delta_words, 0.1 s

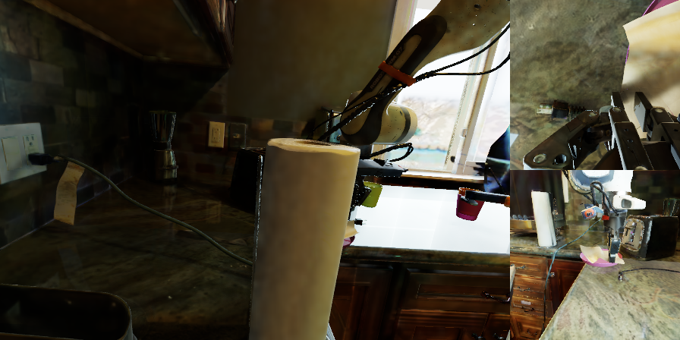R 280 265 669, 0 100 0, -98 0 -20, 19. Camera 309, 2 22 97, 100 -8 0

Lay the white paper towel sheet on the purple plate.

R up 3 tipaway 0 open 41
